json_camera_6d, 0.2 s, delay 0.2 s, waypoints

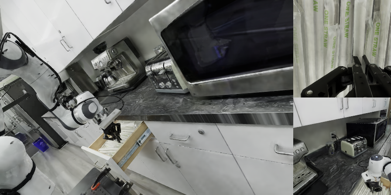R -160 253 1043, 53 79 31, -58 61 -54, 9. Camera 333, -53 -78 -32
{"arm": {"position": [-0.160, 0.253, 1.043], "rotation": [0.619, -0.106, -0.779, -0.580, 0.607, -0.543], "gripper": 0.009}}

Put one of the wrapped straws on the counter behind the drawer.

{"arm": {"position": [-0.164, 0.248, 1.040], "rotation": [0.625, -0.115, -0.772, -0.569, 0.611, -0.551], "gripper": 0.009}}
